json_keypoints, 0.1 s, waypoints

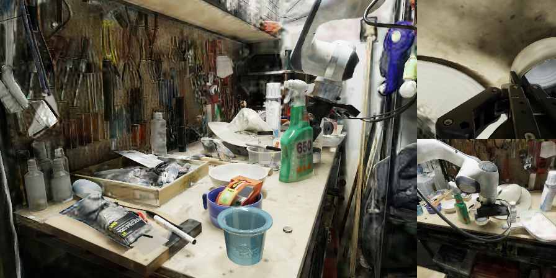R 456 -449 45, 29 15 -95, -37 93 4, 5. Camera 311 474 257, 47 -86 -19, -88 -47 -3
{"arm": {"points": [421.5, -467.7, 158.5, 460.6, -460.6, 44.7, 451.5, -437.8, 45.6]}}

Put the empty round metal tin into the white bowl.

{"arm": {"points": [430.8, -483.8, 232.5, 471.9, -471.9, 119.9, 464.4, -453.4, 120.9]}}
